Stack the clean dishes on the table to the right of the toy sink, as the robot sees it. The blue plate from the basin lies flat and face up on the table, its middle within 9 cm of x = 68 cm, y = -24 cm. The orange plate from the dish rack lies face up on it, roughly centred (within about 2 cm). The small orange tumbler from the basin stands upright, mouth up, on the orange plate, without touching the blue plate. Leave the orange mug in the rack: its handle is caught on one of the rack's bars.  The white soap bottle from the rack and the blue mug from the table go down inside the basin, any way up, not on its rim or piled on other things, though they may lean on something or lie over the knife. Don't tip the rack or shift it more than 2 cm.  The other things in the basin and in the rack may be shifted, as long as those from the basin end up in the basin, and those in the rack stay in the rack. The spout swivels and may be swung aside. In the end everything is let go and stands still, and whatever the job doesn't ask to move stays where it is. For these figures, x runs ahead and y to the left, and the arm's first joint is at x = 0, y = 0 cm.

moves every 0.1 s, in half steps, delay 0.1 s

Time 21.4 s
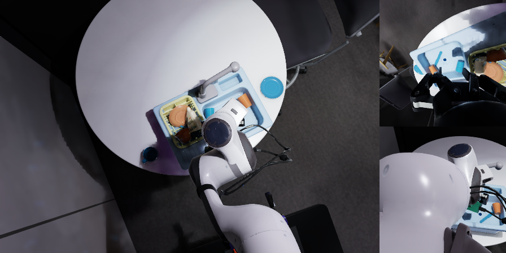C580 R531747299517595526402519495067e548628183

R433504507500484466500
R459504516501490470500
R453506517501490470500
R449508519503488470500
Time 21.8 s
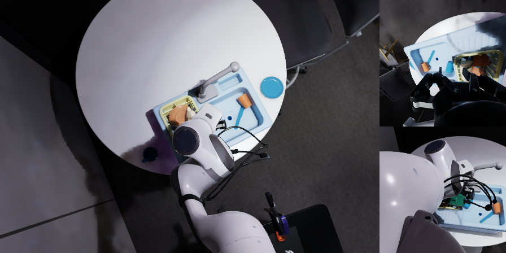C580 R518748295523593528405528485067e542631181

R439508518502486468500
R451506518503490472500
R456506519502492474500
R466504519503494476500
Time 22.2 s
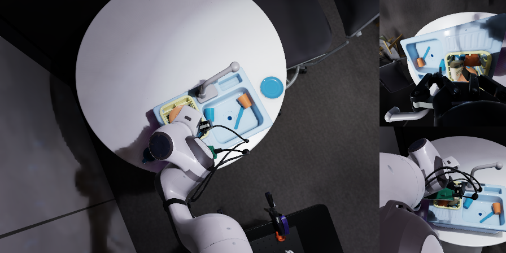C580 R507750295530591530410538476067e534635181

R473500519503494476500
R477498520503496478500
R481498519502496480500
R487498517503498482500
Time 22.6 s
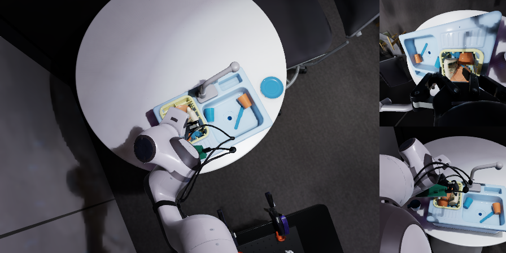C580 R501751295533589532414542473067e530638181

R491498518503498482500
R495496516503498482500
R494496515503498482500
R492496515503498482500
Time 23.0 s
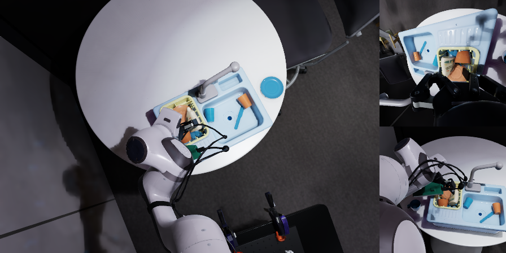C580 R497752295536587533416545470067e528641181

R498496513501500485500
R503496516502500487500
R509496516502502487500
R511494515503502489500
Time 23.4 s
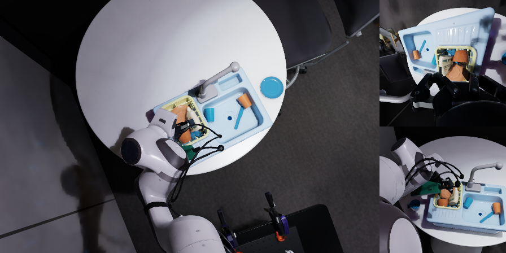C580 R495752295537587533417547469067e526642181

R511494515503502489500
R513494515503502489500
R511494513501502491500
R508498512503502495500
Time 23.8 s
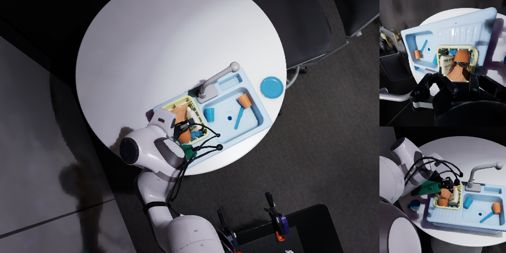C580 R496751295540585534419550469067e526643182

R505500509
R502500506
hold
hold
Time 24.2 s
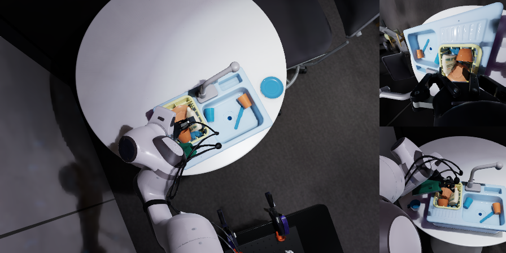C580 R496751297542584534420552470067e525644182

R499500496
R499500496
R499500496
R499500496
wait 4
R513520506498498501500
R521536514498494501500
R524538515500494500500
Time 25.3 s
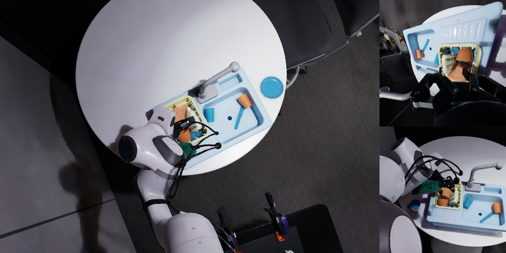C580 R497752297542584534419551471067e525644183

R523544520500490500500
R519544519500490500500
R514542518500488500500
R513536519500488500500
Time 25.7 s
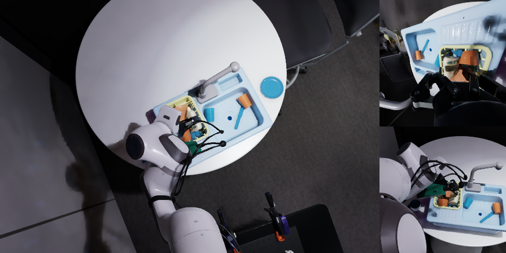C580 R501757299542584534420552470067e525646185

R509528516501490502500
R507524515501490502500
R506522513501492502500
R506524513500492500500
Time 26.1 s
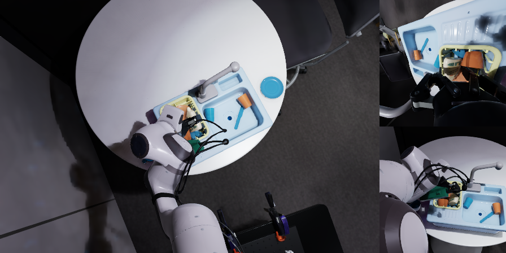C580 R502760301541584535420552469067e525647186

R506524513500492500500
R504526513500492500500
R502520512501492502500
R499514511501492502500
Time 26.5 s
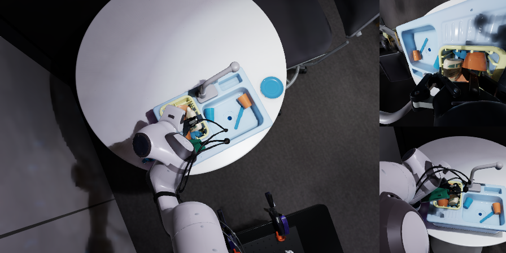C580 R503763301541584535420552469067e524648187

R499510511501492502500
R499508509501492502500
R498508507501492502500
R498508507500494500500
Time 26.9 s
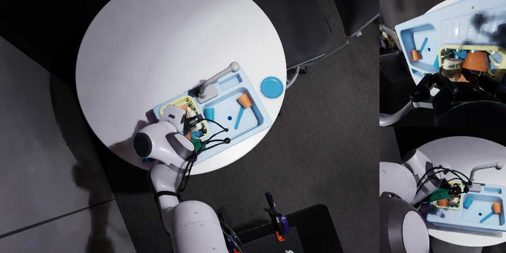C580 R503763302541584535420552468067e524648187

R502508506
R501506504
R501504504
R503504503
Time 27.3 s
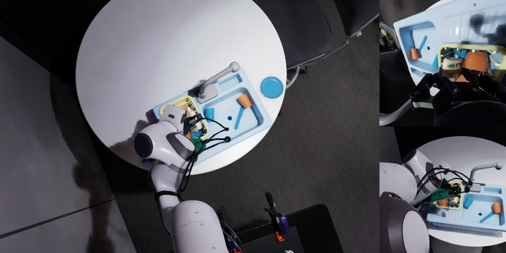C580 R503764302540584536421552466067e524649188

R503504503
R505504503
R505504503
R504504501
R504504501
R504504501
R504504501
R503504501
R502504499
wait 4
R502502499498500501469
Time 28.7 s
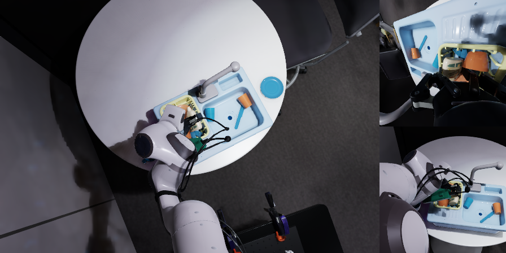C580 R503764303540584536422552466067e524649188

R502502499498500501469
R501506497498500501472
R501508496498500501476
R498474492499502503476
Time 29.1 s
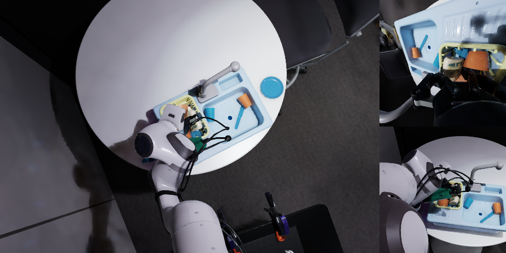C580 R503763303540584537422552466060e524649187

R492440488499502503476
R504422486496500508490
R515406482492500513490
R542420476485498524490
R565440468480496534490
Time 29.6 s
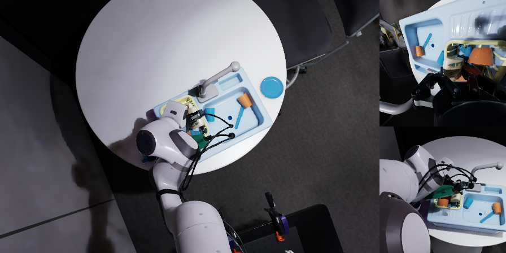C580 R505757305538585537421551466060e527646187

R559458468481496532490
R561470467481494538490
R558476466480494540490
R541480465483494537490
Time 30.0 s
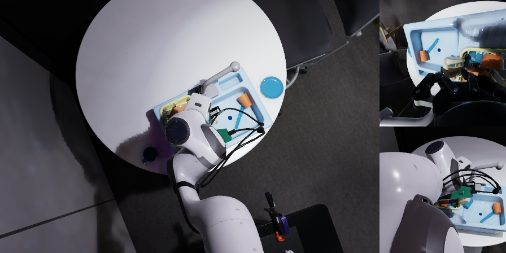C580 R518753305526592530415537462060e537637188

R547482470483492537490
R547486470484492541490
R527486472488492533490
R522504476488492529490
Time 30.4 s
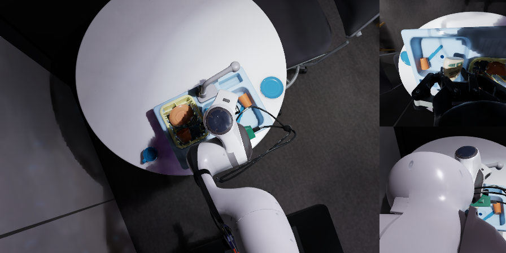C580 R528755304512597523411521459060e547633191

R509520476490492527490
R493518477492492521490
R488526483495494516490
R482528489498494513490
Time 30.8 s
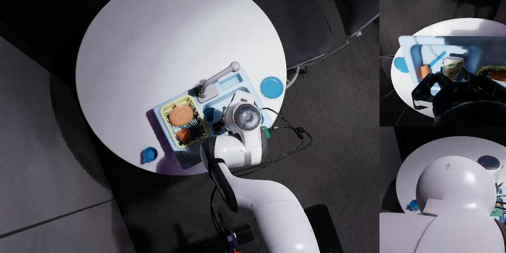C580 R536761303499599517410507457060e553633195

R479530492498496513490
R477526495499496511490
R478518497499496509490
R476508497499496509490
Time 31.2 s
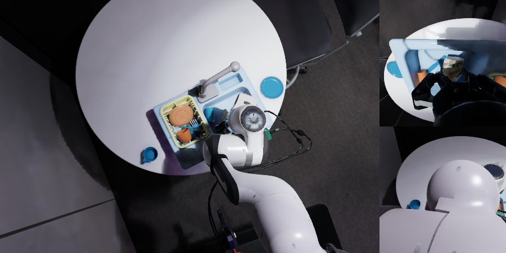C580 R538768302496599516410503456060e554635198

R472500499501496508490
R471498501500496506490
R471496501502496506490
R469498502502496506490
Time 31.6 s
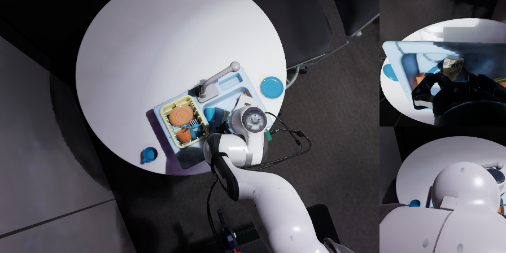C580 R539772301495599515410502456060e554637200

R469498502502496506490
R469494502500496506490
R470494499500496506490
R470494499500496506490
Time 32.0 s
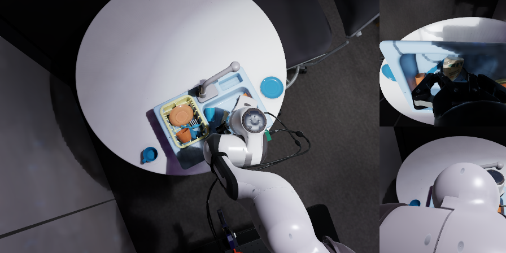C580 R538772301494599516410502456060e554637201

R470492499
R470492499
R470492499
R470492499
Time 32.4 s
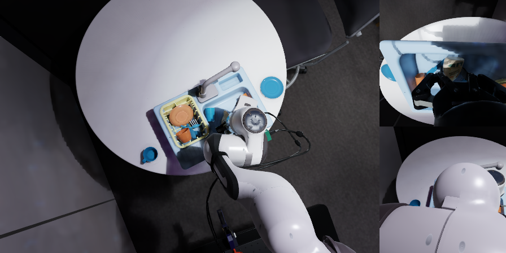C580 R538773302494599516411502455060e554637201

R472494499
R479494499
R489494499
R498494501
